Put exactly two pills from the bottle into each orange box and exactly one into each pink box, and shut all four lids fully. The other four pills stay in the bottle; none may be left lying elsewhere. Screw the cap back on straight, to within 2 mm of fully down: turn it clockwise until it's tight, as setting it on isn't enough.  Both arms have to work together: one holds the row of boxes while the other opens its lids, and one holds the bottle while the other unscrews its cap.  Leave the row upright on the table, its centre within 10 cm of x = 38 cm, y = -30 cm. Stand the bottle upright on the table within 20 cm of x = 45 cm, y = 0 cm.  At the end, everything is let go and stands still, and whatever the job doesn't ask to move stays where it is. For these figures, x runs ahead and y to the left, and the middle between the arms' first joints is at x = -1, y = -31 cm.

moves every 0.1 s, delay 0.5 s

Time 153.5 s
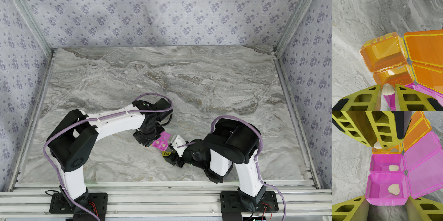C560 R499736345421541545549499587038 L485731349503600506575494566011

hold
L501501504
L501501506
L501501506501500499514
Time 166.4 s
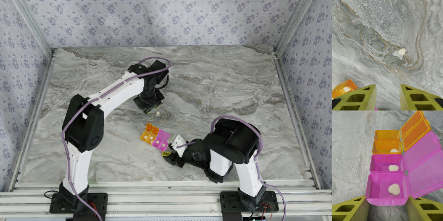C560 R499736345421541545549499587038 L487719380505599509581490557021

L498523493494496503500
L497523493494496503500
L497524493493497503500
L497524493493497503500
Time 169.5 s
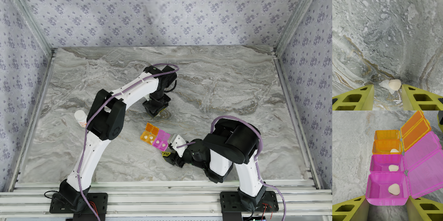C560 R499736345421541545549499587038 L491736384498600497572504570026

L505500506503500498500
L505501506503500498500
L505500506503500498500
L505500506503500498500
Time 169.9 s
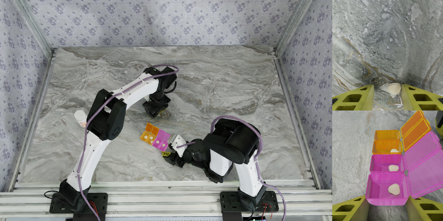C560 R499736345421541545549499587038 L490737384498600497572504570026

L505500506503500498500
L505500506503500498500
L504500506
L504500505
L504500505
L504500505
L504500505
L504500505
L504500504
L504500504
L500500499
L497500496
L497500495498501502500
L497500495498501502500
L497500495498500502479
L497500495498500502479
L497500496498500501491
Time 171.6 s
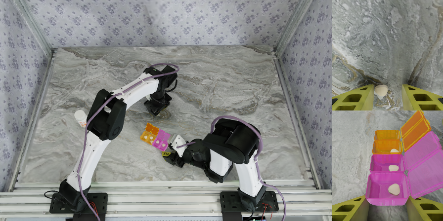C560 R499736345421541545549499587038 L492738387501600501572498570026

L498500497
L498500498499500501495
L498500498499500501495
L498493499
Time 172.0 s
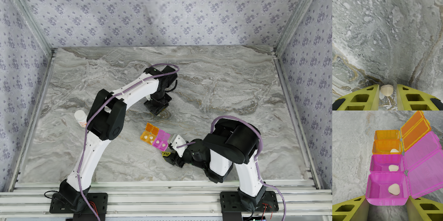C560 R499736345421541545549499587038 L492738386501600501572499570013

L499485499
L493466494501503499490
L489447491503506498490
L479434481506511496490
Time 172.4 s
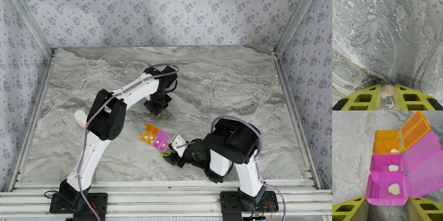C560 R499736345421541545549499587038 L492738385500600500572500570011

L469422473509515494490
L467433464511517493490
L471450463512517493490
L482479464510514494490
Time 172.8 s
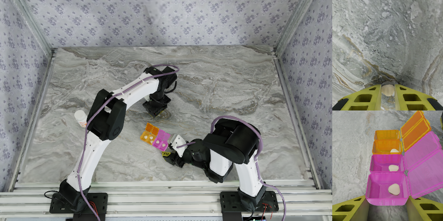C560 R499736345421541545549499587038 L490737383497600496572505569011

L495497468510510494490
L507509477510507494490
L513513484511505493490
L514516500512502492490
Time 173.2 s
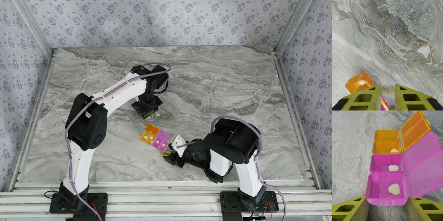C560 R499736345421541545549499587038 L481720370499600497580502560011

L513517510512499492490
L513510518512498492490
L513504520512499492490
L511500517510499493490
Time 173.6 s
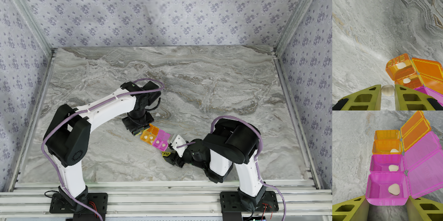C560 R499736345421541545549499587038 L475723354497600496586504551011

L509498514509499495490
L507495513507499496490
L507494512507499496490
L506494511507500497490
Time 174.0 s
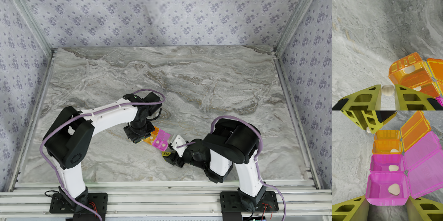C560 R499736345421541545549499587038 L476731351499600498586501551011

L506494511507500497490
L505494511506500497490
L504495510506500497490
L503495508505500498490
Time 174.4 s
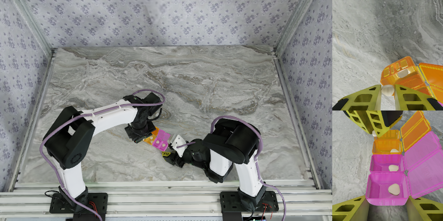C560 R499736345421541545549499587038 L477732352501600501586498551011

L499495503
L498495501
L498496499
L499498499
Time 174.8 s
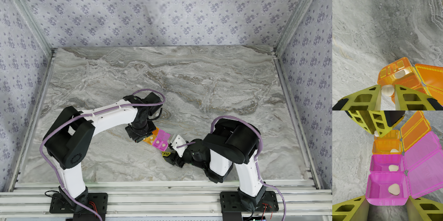C560 R499736345421541545549499587038 L478732354503600503586496551011

L498500498
L499500498
L499500498
L499500498
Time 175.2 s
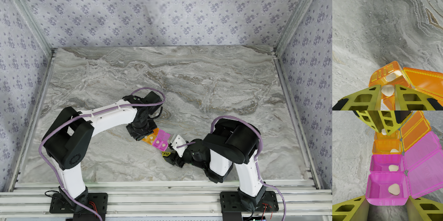C560 R499736345421541545549499587038 L479731355504600507586493551011

L499500498
L499500498
L499500498
L499500498
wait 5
L500500500500500499514
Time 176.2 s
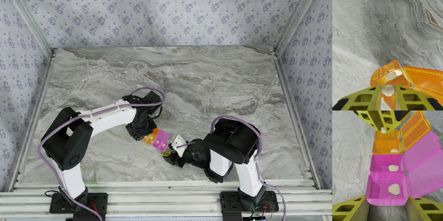C560 R499736345421541545549499587038 L478730355504600507586493551011

L500500500500500499511
L501500500500500499508
hold
hold
hold
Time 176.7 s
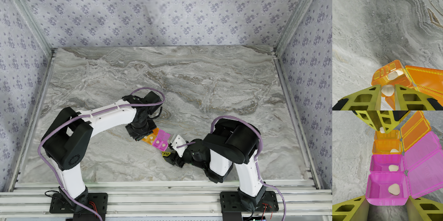C560 R499736345421541545549499587038 L478730355504600507586493551012

L501493500
L502486500500501499500
L504477500501508500500
L507469501502515501500
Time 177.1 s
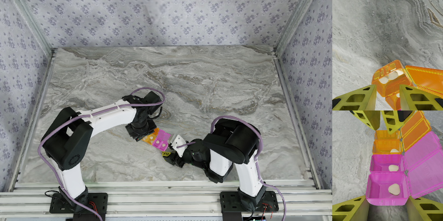C560 R499736345421541545549499587038 L478730355504600507586493551022

L514468505505527501519
L517470507507535502519
L516477507508542504510
L516481509510546505500
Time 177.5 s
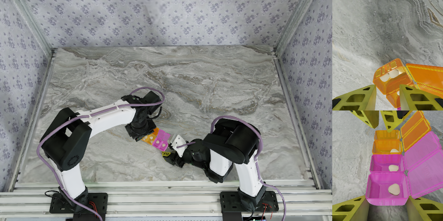C560 R499736345421541545549499587038 L478729354504600507586493550022

L517482511511548505500
L518481512512549505500
L521482517512546504500
L524485521513542503500
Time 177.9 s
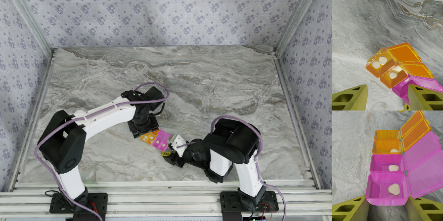C560 R499736345421541545549499587038 L481721355506599509595491529039

L528494527512533501500
L531504531511525501500
L530519530508516501500
L527529527506510500500
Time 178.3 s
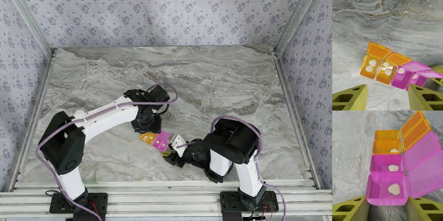C560 R499736345421541545549499587038 L485717356508599514599494485039

L520533518503506500500
L515533513502504500500
L511529509501503501500
L508529505500503501500
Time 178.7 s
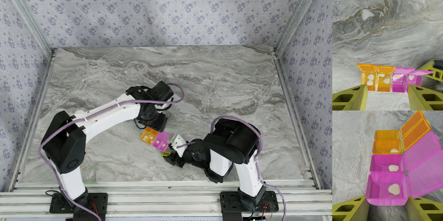C560 R499736345421541545549499587038 L490715361512598518590498457039

L507523504500503501500
L507518504
L508515505
L507515504
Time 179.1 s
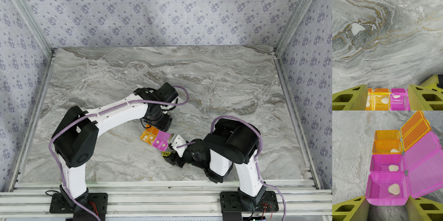C560 R499736345421541545549499587038 L494722364512597519588499452039

L507515504
L507515504
L505513503
L503507501
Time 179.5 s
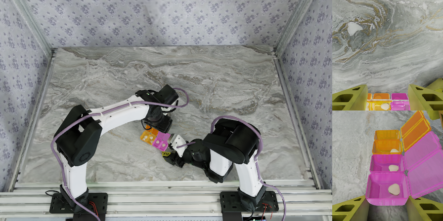C560 R499736345421541545549499587038 L494725364511598519588499452039

L501503499
L500502498
L499501499
L499501499
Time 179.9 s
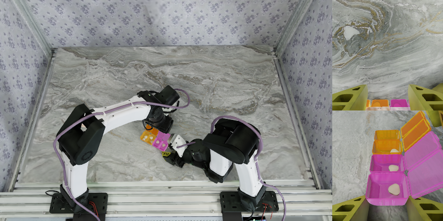C560 R499736345421541545549499587038 L495727365512597519587499451039

hold
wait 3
L497497495
L494494490
L490491483
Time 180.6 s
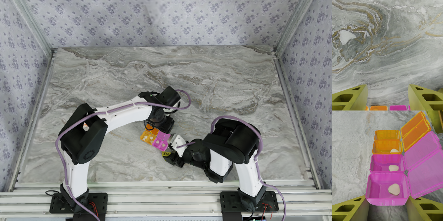C560 R499736345421541545549499587038 L496728366512597520586499450039

L486488475
L480487468
L478489463497499501500
L476494463497498501500
L479491468
L482486471501497497500
L484483473502497496500
L482483476502497496500
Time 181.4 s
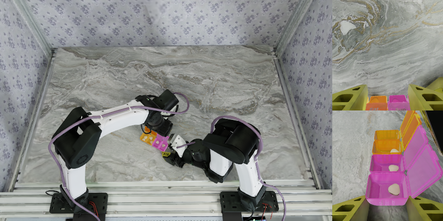C560 R499736345420541544548499588038 L494727361512597521586500448039

L478484478502497497500
L478480490504497496530
L479474500507497495530
L472470514512496491516
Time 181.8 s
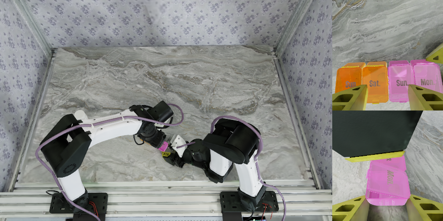C560 R499736345420541544548499588038 L487728350509598517585501448039

L461469523516496489500
L457471532516490483500
L465472538517487478500
R500496501 L482479540512480470515
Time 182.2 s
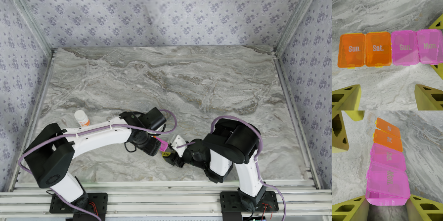C560 R499736345420541544548499588038 L482725343511598517585500448061

R500493503 L495485540507475464515
R501483507500501500490 L505484541503470458508
R500474512501502500490 L509480543501466454500
R499466519502503501490 L511477544500463452500
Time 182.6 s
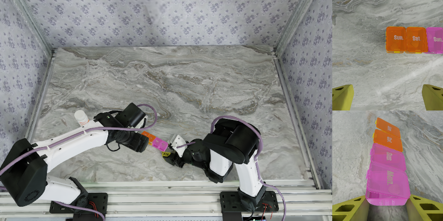C560 R499736345420541544548499588038 L468719348516595528590498456069

R497459527503504503490 L511477544499462452500
R495458535505505505490 L509478544498462452500
R494459538505504505490 L507476545499461451500
R494462539505504505490 L510474550504465451500
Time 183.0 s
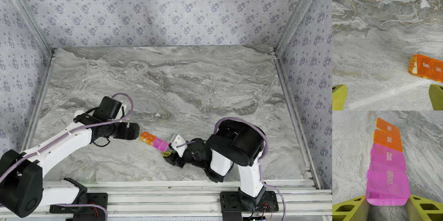C560 R500736345422545544549500587038 L461719358531588537595474483083

R493461540506504505490 L515473554510469451500
R491458539508503507490 L521471558518479454500
R491457538509502507490 L525466560526486457500
R491458532509501507490 L524458553530492465500
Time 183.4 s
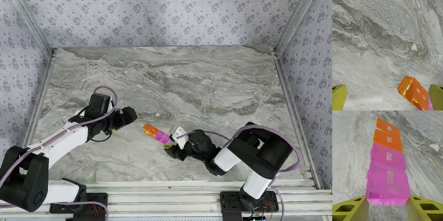C560 R502730351426548548555501584038 L461719368545576548577440522083

R490460527510500507490 L522451544532496471500
R489463519510498508490 L516448530528498479500
R489464515510497508490 L511452517522500485500
R488464513511497508490 L507455510517501489500
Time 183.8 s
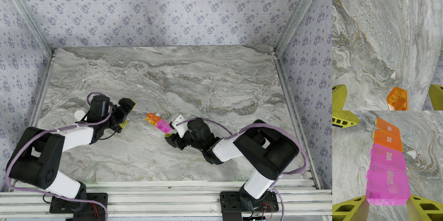C560 R503727361432551552561502579038 L465724380552559562541419543083

R488463513511497509490 L505462507514501492500
R487462514512497509490 L504470505511501494500
R487462514512497509490 L503472504510501494500
R488464513512497509490 L503475503509501495500
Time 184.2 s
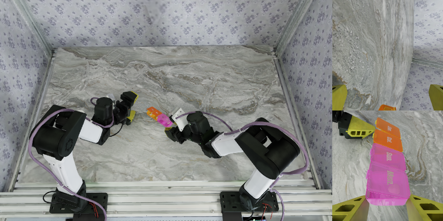C560 R504726366434553553564502577038 L469724391557538573521407531083

R491470510510498507490 L502479502507501496500
R493479507508499505490 L501484501506501498500
R495486505506499504490 L500488501504501499500
R497492503504500502490 L500491501
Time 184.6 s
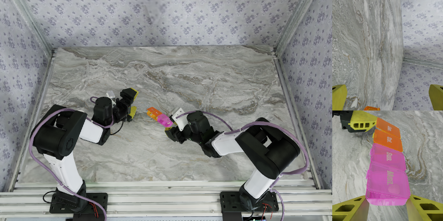C560 R503725366433552553563503577038 L470719393558530576516405525083

R499496502 L499494500
L499497500
hold
hold
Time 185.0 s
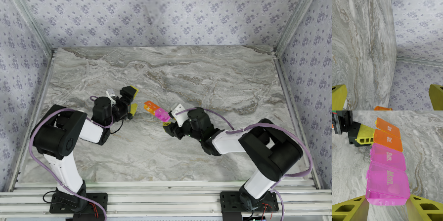C560 R501718369430545555562500579038 L471715393559524577513403520083

R501502500
R501502500 L500502500
R501502500
R501502500
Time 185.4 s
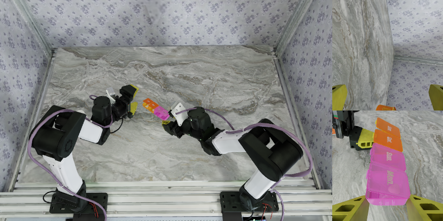C560 R500716369429542556561499579038 L471713393560522577513402518083

R501502500
R501502500
R501502500
R501502500
R500502500 L505502496
R500502499 L511502492
L522503483
L530503476
L530503475500496500500
L526501480501493499500
L514499490501491498489
L505499496501491497489
L496499502501491497460
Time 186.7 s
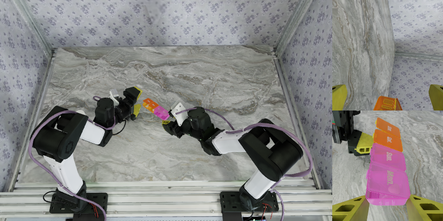C560 R500716369429542556562499579038 L477714389563523574515403518083

L493500504500492497460
L494501504499494498460
L495504503498495499475
R501503499 L496503502499496499482
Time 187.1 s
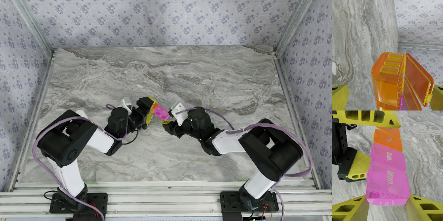C560 R500716369429542556562499579038 L489715381565525572517403517076

R501504499 L496503502499496499485
R501504499 L496503502499496499485
R501504499 L496503502499496499485
R501504499 L497503502499497499540
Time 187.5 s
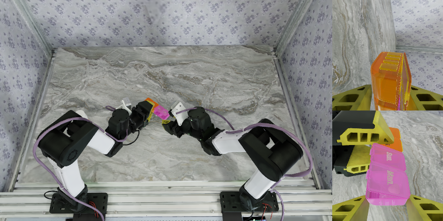C560 R500716370429541557562500578038 L488714381562523575516403517030

R502504499 L497503503499497499540
R501503500 L498503502499499500535
L501504500499501500510
L502504499499502501506
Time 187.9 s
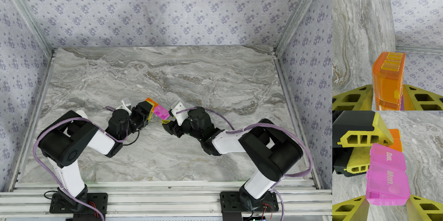C560 R500716370428541557562500578038 L488714381561523576515403517028

L502503499
L502501499
L502501498
L506500495
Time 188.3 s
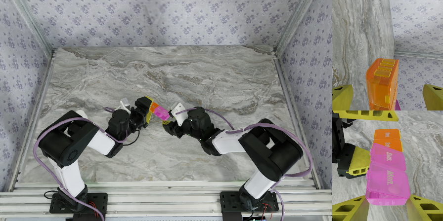C560 R501717369429542556562499579038 L487714382558522578513402518072

L510499492
L518498486
L524497481
L523498482
L519499485500497500500
L510500492500495500500
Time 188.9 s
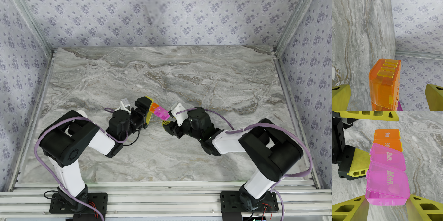C560 R501717369429543556562499579038 L487715382559523578513403518076

L505501497500495500500
L500501502500495500460
L499500503500496500460
L499498503500497499460
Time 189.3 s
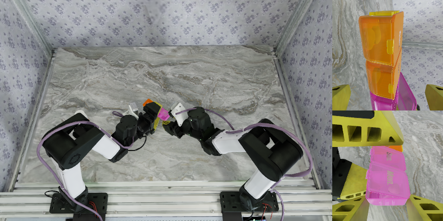C560 R501717369429543556562499579038 L496715375563523574515403517076

R500498500 L499500503499497500474
L500499502500498500481
L501498502500498500485
L501498502500498500485
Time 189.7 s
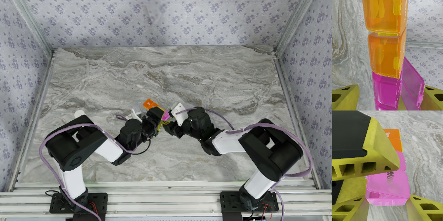C560 R501717369429543556562499579038 L498715373561523576515403517048

L501498502500499500485
L501498502500499500539
L501498502500499500539
L501498501500500500526
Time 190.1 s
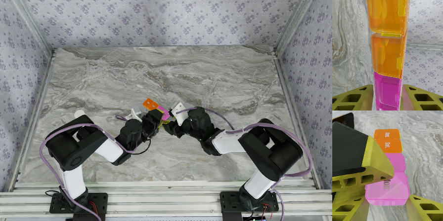C560 R500717369429542557562500578038 L498715373561523576514403518028

hold
hold
hold
R502501501 L495494496499501500500
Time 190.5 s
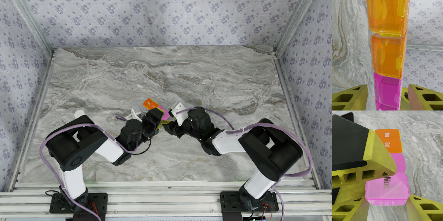C560 R500717369429542556562500578038 L498715373560523577514403518052

R503501502 L491490493498501501500
R505501506 L481487487494501504500
R508501509 L472489481491501507500
R509505511 L464501479485501511500
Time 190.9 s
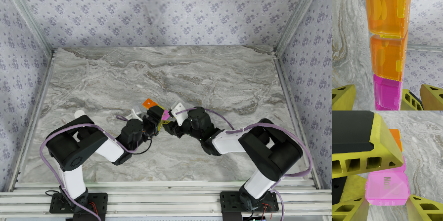C560 R500717369429542556562499579038 L498716373559523577515403518065

R509510511 L463509480482501514500
R504522507498497501490 L470523482480502515500
R500529505499496501490 L478532483480503515500
R497534502500496502490 L488530487485504511500
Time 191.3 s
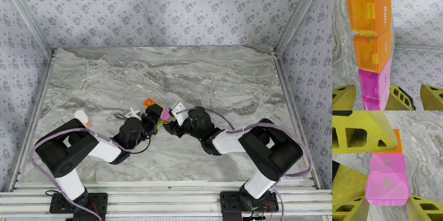C560 R501716370429542557562498578038 L496710372559524577515403519065

R496534500502497503490 L494518491491504506500
R497527499503497504490 L498506495496503502500
R498521498503497504490 L500499498498503500500
R497510499504497505490 L500497499
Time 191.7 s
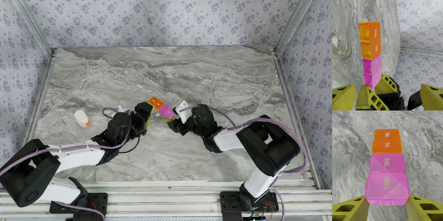C560 R505722374432544558564499577038 L486706368554537575522407529065

R498505499503498504490 L501495500
R499503497502498503490 L501494501
R500502496501498502490 L502495501
R501503496 L501497500
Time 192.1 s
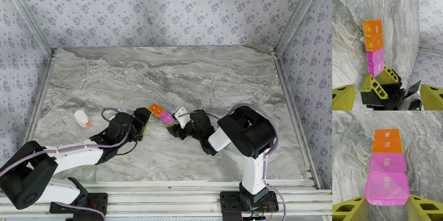C560 R505735374432547556563500577038 L484713365552549570530413539065

R501504495
R501506494
R502506494
R501505495
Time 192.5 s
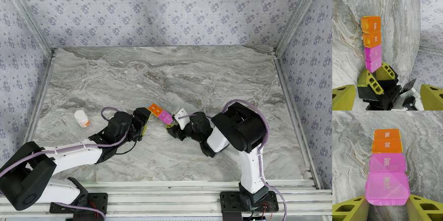C560 R504736375430543557563499578038 L484712365553549569529413540065

R501502497
R500502498
R500502499
hold
